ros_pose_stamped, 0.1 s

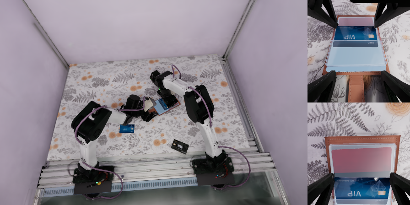R 395 -120 25, 8 -21 -98, -90 -44 2, 84. L 344 -23 14, 34 -76 -56, -90 -43 2, 70. Camera -119 -12 912, 50 -1 -87, -7 -100 -2
right_pose: {position: {x: 0.3948, y: -0.1200, z: 0.0247}, orientation: {x: 0.844, y: -0.525, z: 0.090, w: 0.066}}
right_gripper: {position: 0.0841}
left_pose: {position: {x: 0.3443, y: -0.0230, z: 0.0140}, orientation: {x: 0.748, y: -0.467, z: 0.393, w: 0.261}}
left_gripper: {position: 0.0703}

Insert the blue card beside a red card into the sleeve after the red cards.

right_pose: {position: {x: 0.3790, y: -0.0906, z: 0.0239}, orientation: {x: 0.853, y: -0.519, z: 0.051, w: 0.041}}
right_gripper: {position: 0.0697}
left_pose: {position: {x: 0.3501, y: -0.0250, z: 0.0110}, orientation: {x: 0.752, y: -0.462, z: 0.396, w: 0.253}}
left_gripper: {position: 0.0699}
